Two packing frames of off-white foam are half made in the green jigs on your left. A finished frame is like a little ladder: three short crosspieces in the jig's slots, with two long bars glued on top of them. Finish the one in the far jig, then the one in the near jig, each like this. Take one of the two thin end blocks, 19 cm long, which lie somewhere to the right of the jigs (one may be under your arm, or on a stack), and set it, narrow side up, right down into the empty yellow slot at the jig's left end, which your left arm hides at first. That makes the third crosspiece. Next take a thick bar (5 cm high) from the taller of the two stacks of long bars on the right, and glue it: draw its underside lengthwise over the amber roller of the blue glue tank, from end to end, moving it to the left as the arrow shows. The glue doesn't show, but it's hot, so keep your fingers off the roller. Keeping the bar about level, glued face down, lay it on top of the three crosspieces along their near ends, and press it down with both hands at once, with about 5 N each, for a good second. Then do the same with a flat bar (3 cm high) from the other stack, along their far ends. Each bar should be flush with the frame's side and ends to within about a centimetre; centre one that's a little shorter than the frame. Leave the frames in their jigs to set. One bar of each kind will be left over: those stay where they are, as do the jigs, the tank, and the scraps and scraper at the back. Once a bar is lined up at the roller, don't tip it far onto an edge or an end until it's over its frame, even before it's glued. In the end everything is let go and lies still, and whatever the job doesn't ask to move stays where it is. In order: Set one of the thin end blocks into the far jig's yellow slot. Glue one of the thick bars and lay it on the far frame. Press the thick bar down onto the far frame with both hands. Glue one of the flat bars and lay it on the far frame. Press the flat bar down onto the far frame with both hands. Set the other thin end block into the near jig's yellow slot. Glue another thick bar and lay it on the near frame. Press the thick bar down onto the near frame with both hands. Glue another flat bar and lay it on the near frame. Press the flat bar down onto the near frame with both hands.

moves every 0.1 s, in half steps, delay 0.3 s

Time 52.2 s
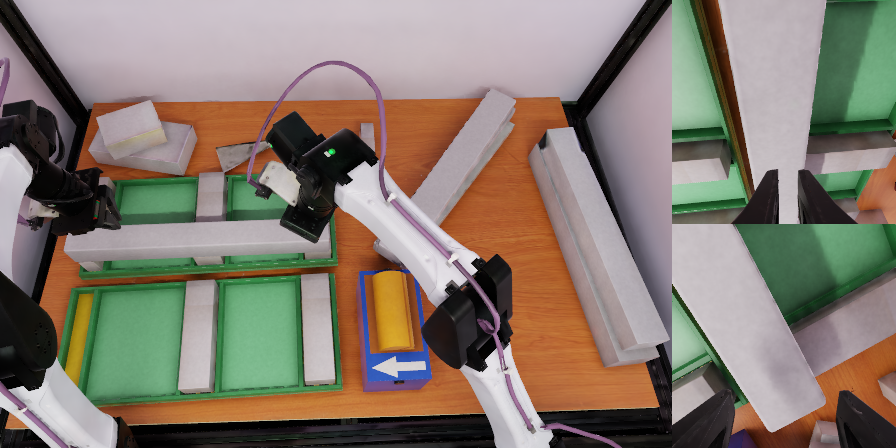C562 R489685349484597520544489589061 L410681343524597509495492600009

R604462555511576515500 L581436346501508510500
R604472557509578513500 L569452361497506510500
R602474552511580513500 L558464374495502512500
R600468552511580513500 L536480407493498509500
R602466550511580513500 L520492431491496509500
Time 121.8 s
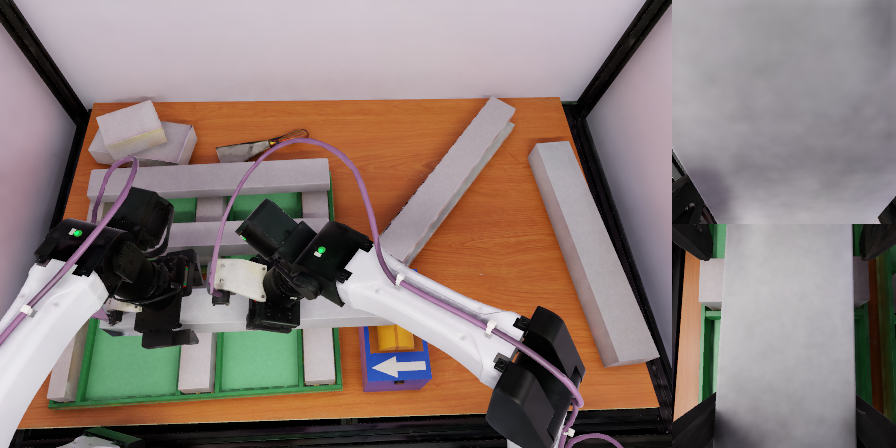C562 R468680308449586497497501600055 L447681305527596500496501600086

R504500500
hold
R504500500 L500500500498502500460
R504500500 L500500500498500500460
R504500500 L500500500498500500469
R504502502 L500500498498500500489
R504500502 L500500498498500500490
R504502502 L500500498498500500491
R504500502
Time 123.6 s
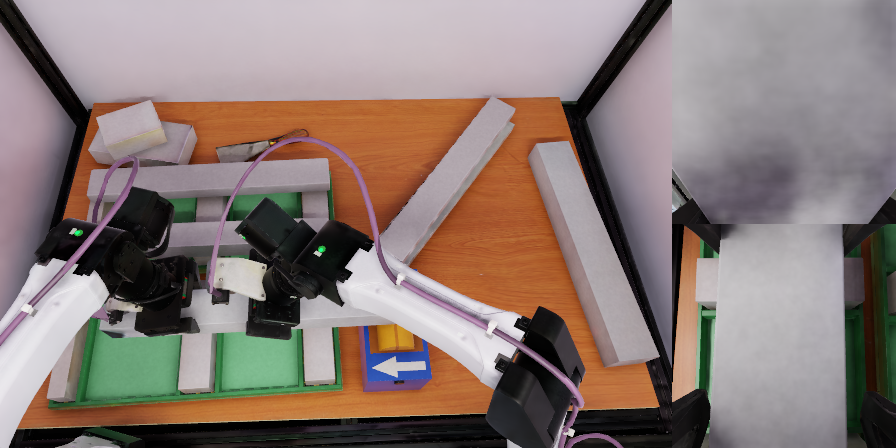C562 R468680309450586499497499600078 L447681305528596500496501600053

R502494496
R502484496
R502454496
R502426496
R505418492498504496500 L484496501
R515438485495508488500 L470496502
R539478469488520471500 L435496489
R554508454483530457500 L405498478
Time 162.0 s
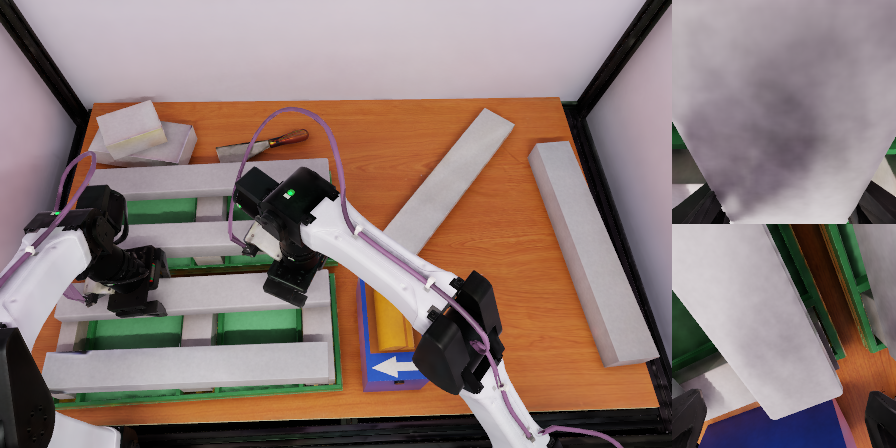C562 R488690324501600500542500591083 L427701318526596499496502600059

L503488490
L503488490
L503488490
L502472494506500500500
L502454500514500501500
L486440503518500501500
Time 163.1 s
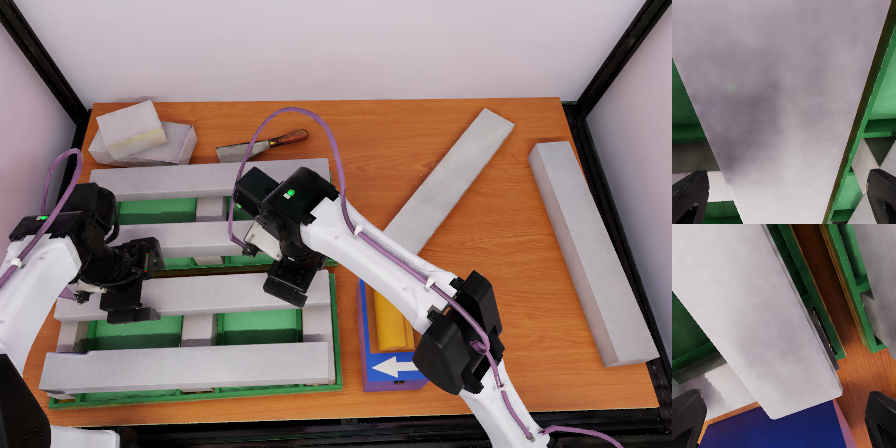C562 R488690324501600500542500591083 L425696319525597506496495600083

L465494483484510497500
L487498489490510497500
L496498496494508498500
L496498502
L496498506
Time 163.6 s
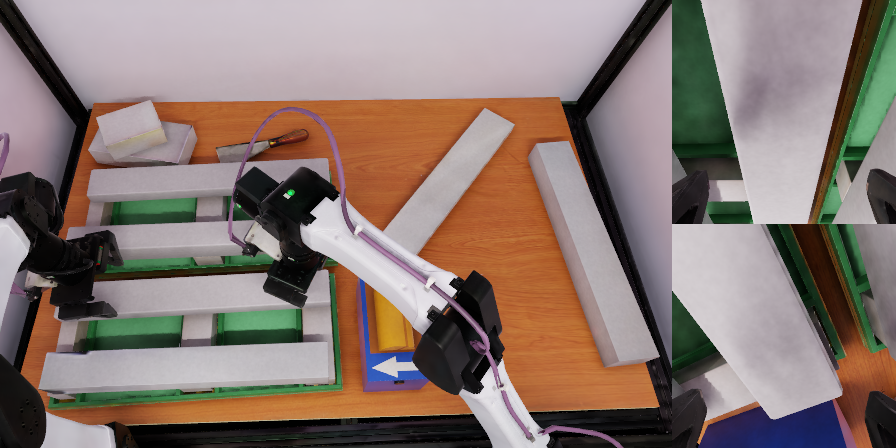C562 R488690324501600500542500591083 L410690318524597501494500600083

L493498507
L493498507
L496500504
hold
hold
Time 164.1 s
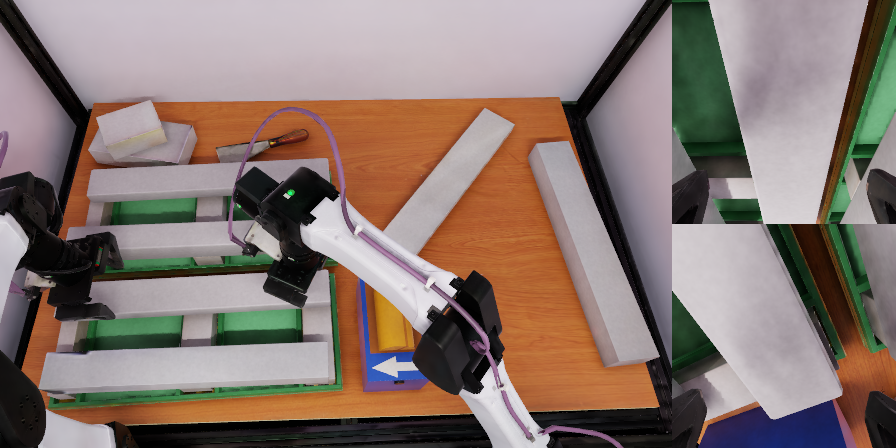C562 R488690324501600500542500591083 L410690317525597499497502600083

hold
R500504500500500500460 L500504500500498500460
R500508500500500500460 L500508500500498500460
R500514500500500500460 L500514502500498500460
R498514502500500502465 L500518502500498500465
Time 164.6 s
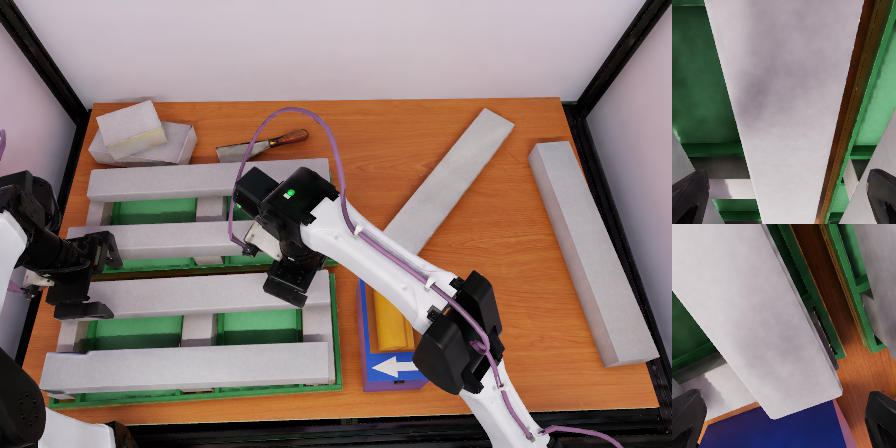C562 R488690324501600500542500591076 L410690317525597499497502600077

R494512505502500504470 L500522502500498500470
R489508507504500506486 L500526500500498500485
R489508509505500506500 L500530496
R489510507506500504500 L500536494
R489512507504500504500 L500540494498500500500
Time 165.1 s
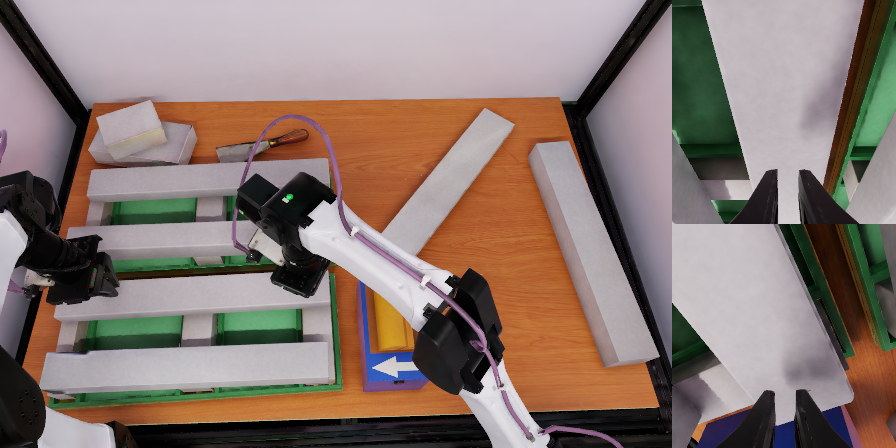C562 R490694323504600497542501591009 L410691318525597499497502600010

R489512507504500506500 L500542496496500502500
R492518505502500504500 L498542494494500502500
R496524502500500500500 L499542490494500502500
R498534500498500498500 L499538486492500501500
R500542496496500496500 L499538482492500501500
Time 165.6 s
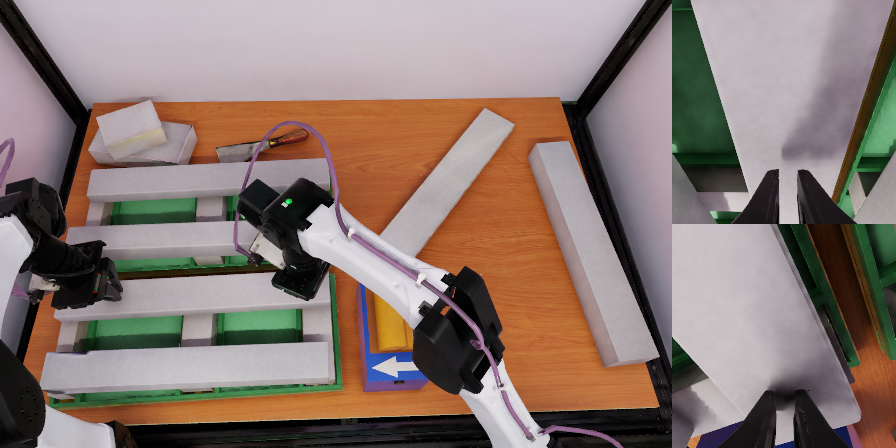C562 R490697323504600497542501591008 L410695317526597497496504600009

R502546496495500494500 L501536482490500501500
R502548494493500493500 L501534482490500501500
R502548494493500493500 L502534480490500501500
R502548494493500493500 L502532480490500501500
R502548494495500494500 L502532480490500501500
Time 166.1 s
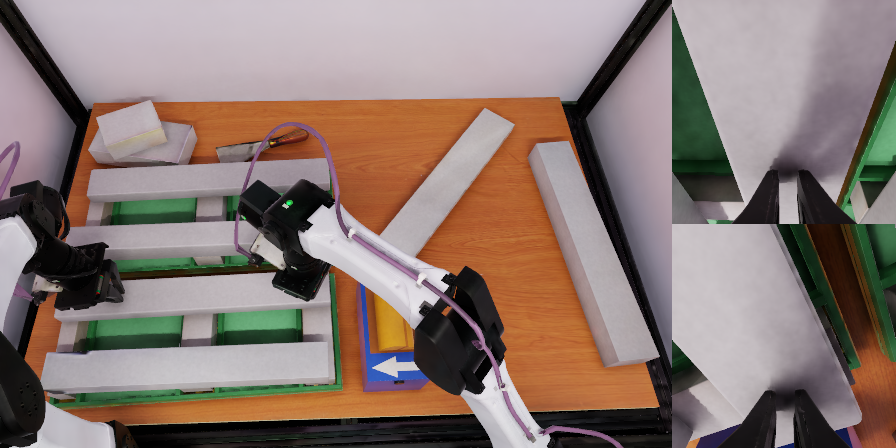C562 R490698323504600497542501591008 L410697317525597497496504600009

R502548496495500494500 L502532480490500501500
R502548494495500494500 L501532482490500501500
R502546494493500493500 L502530480490500501500
R502546494493500493500 L501530482490500501500
R502546494493500493500 L502530480490500501500
R502546494495500494500 L502530480490500501500
R502546494495500494500 L502530480490500501500
R502546496493500493500 L502530480490500501500
R502546494493500493500 L502530480490500501500
R502546494493500493500 L502530480490500501500
R502546496495500492500 L502530480490500501500
R498526500498500498500 L502530480490500501500
R494508504502500502500 L502530480490500501500
R490482505505500508500 L501524484492500501500
R487456507511500513500 L503516488496500500500
R487446509513500515500 L502492494506500502500
R487436509515500517500 L504470502516500503500
R487438509515500517500 L504452504524500506500
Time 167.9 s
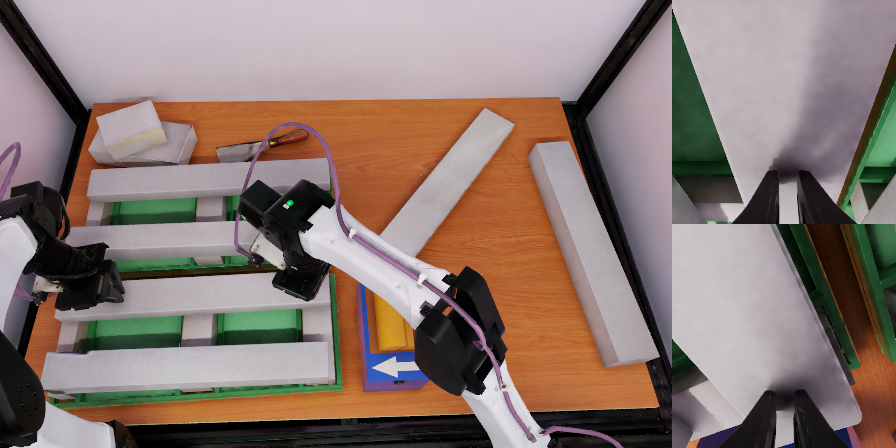C562 R490698323504600498542501591008 L410697317525597497496504600009

R487444507513500515500 L503436508529500508500
R489452507511500513500 L501446510526500506500
R489462507509500511500 L504462506518500503500
R489464507509500511500 L504482506510500501500
R489464507509500511500 L504486504508500501500
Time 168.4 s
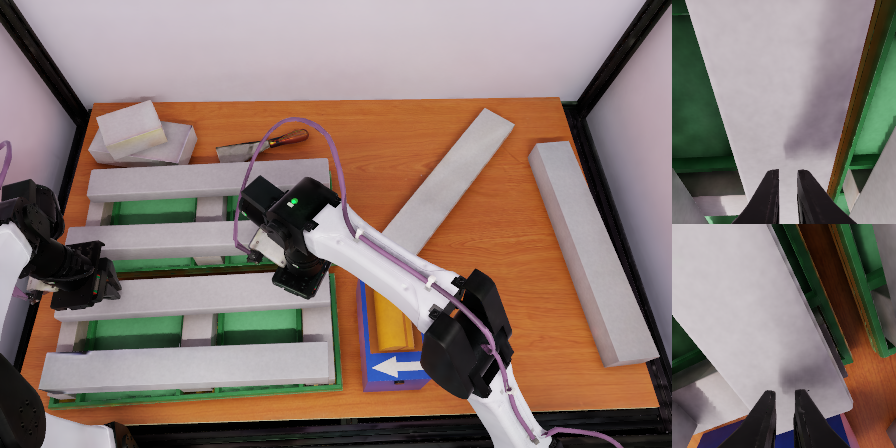C562 R489694324501600500542500591008 L409692317523597504496496600009

R490464505507500511500 L504488504508500501500
R492470505507500509500 L504486504508500501500
R494482504504500504500 L504488502506500500500
R496496504 L502488502
R496502502 L502494502
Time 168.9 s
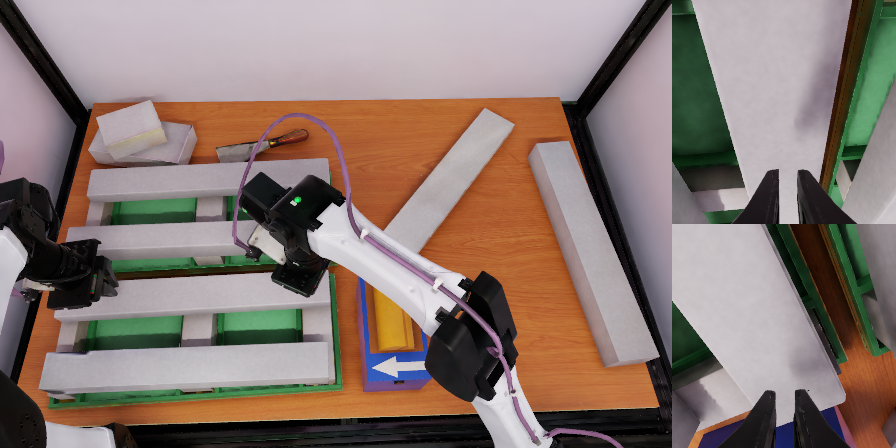C562 R489691324498600503542499591008 L409690318522597507496493600009

R496502502
R496502502
R498506500
R500508498
R502512496
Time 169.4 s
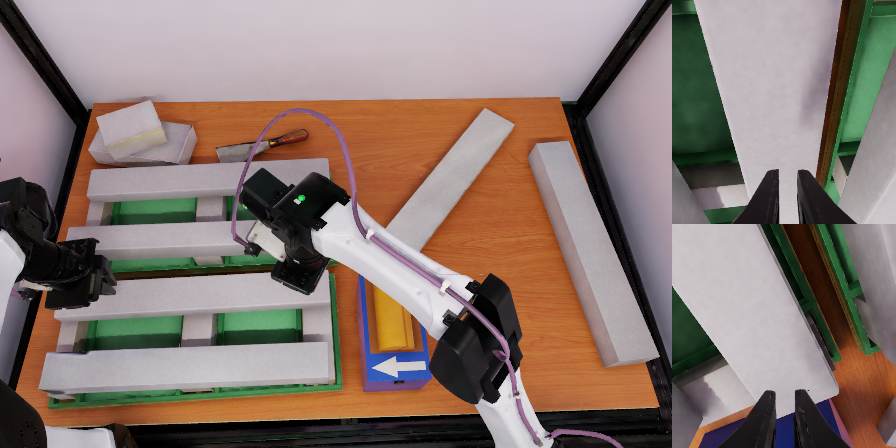C562 R488689325496600505542498591008 L409689318521597509496491600009

R502510496
R502510496
R502510496
R502496498498500498540 L498484500500502502540
R502482498498500498540 L494466498500504506540
R512458499500502500540 L475444488500516520540
R524440496502506502540 L457426483503528532540
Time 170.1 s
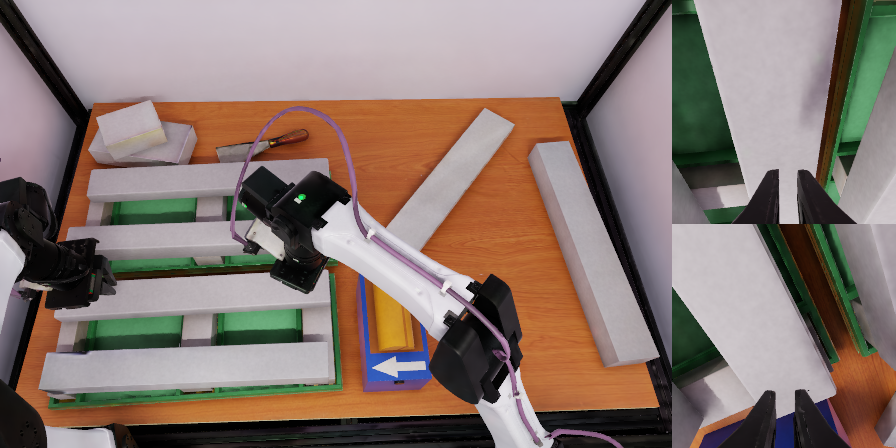C562 R488688325495600505542498591015 L409689318521597509496491600015

R545444492500510502537 L440422471502542546537
R561442491502514504520 L429424460499550556520
R587428491505522508500 L423430456497554560500
R607418487509526511500 L417432455497556564500
R628412486513534515500 L417434459497552562500
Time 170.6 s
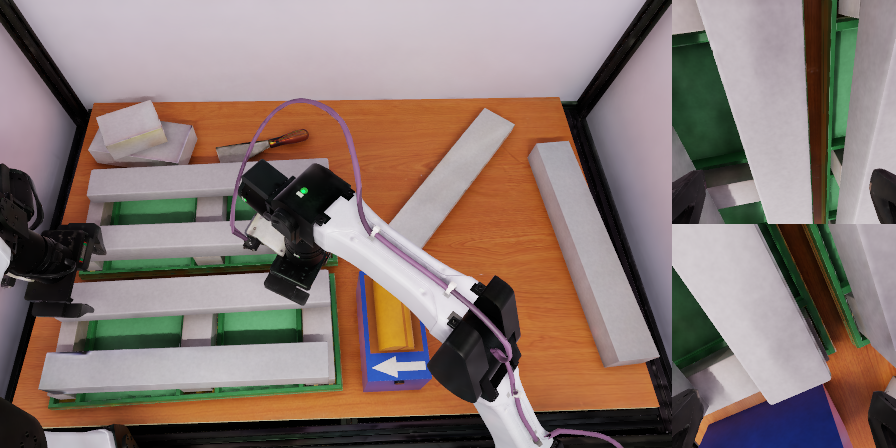C562 R489684325495600505543498590087 L405680317511599512509487599087

R637410491516538519500 L419434465497550560500
R645418492516542519500 L432444474496540550500
R649424492518544520500 L443454481497532540500
R651440490516544519500 L459470491496520528500
R654454486516542519500 L470478496498512520500
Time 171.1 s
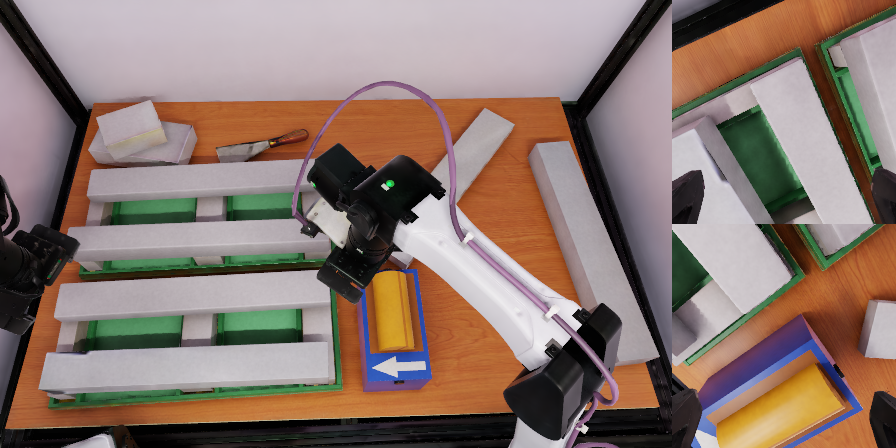C562 R513670322492599510559497581087 L394669310483598515540493591088

R646470486515540519500 L478482500499506514500
R635482487515534517500 L480484502501504512500
R599494492513522513500 L482484503501502510500
R569504496511512511500 L482484503501502510500
R530506502509502509500 L484484503503500508500
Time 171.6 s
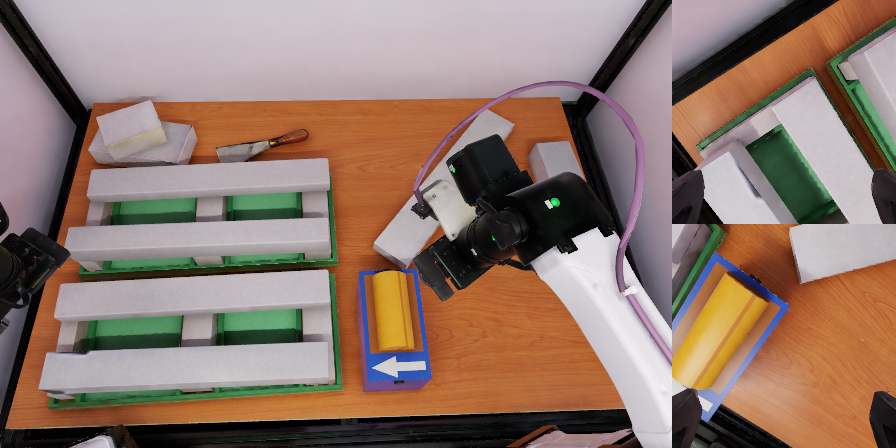C562 R545660318488597522582497557087 L390667308475596515550499587088

R508504505507496507500 L488488503504500506500
R498498506508494505500 L494494504
R494498505508494503500 L498496504
R496498504506496502500 L500498504
R496498504506496502500 L500498504
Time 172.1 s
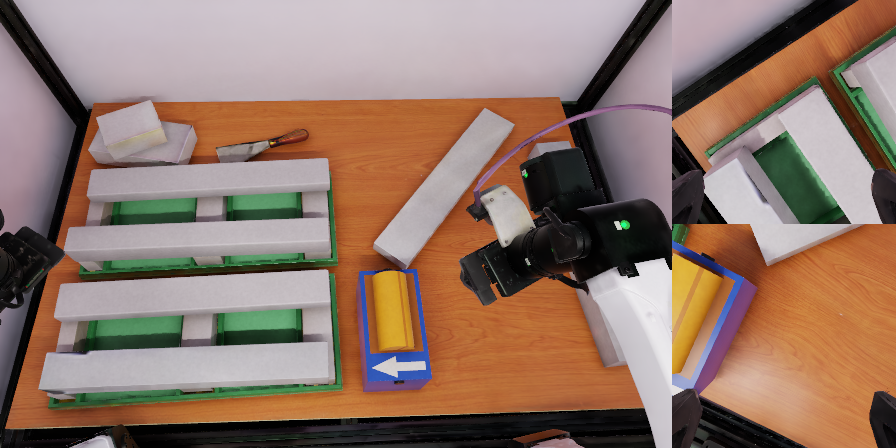C562 R557660317486596526588500548087 L388665308472595515551501586088

R496498504506496502500
hold
hold
hold
hold
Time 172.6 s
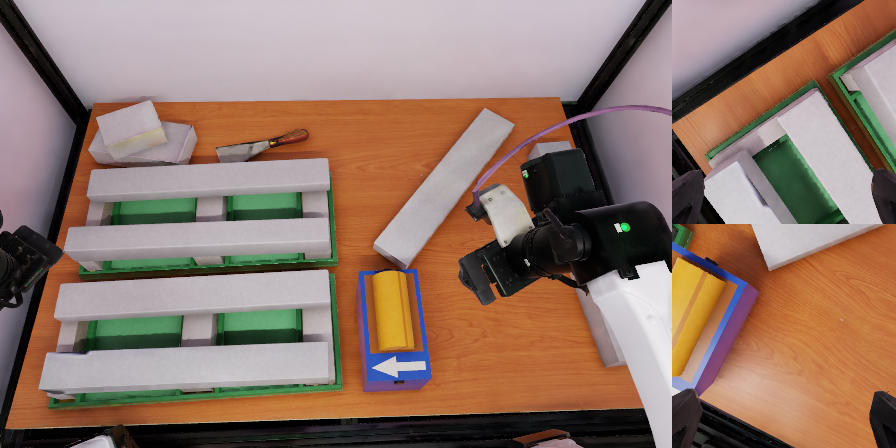C562 R556660317485595528587500549087 L388665308471594516551501586088

hold
hold
hold
hold
hold
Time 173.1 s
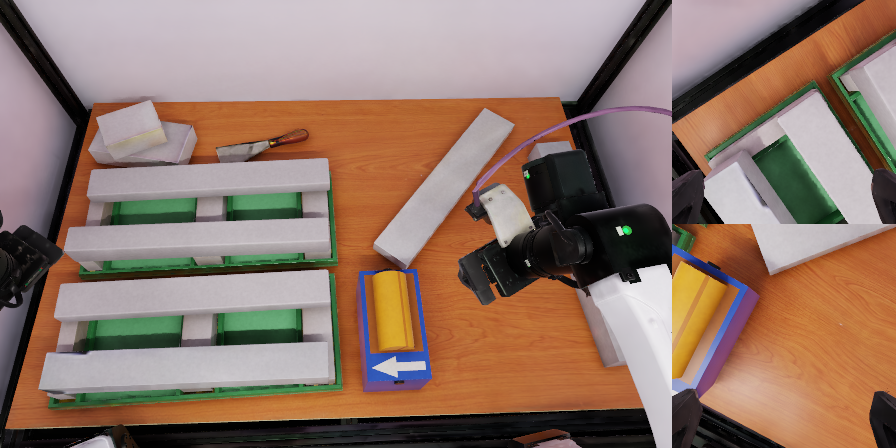C562 R556660318484594529587499550087 L388665308471594516551501586088

hold
hold
hold
hold
hold
